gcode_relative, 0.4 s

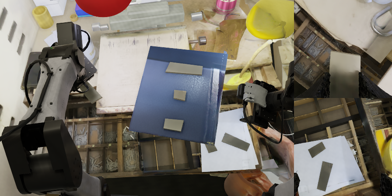R 313 -194 56, 28 54 -79, 96 -18 21, 87. L 346 324 151, 38 26 -89, 70 -71 9, 30. Camera -111 24 816, 51 11 -86, 7 -99 -8

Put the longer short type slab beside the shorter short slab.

T1 G91 G1 X-0.5 Y6.7 Z-46.8 A-0.9 B-0.2 C3.0 S86.5
T2 G91 G1 X-4.2 Y-39.2 Z1.9 A0.0 B0.2 C-7.7 S0.0
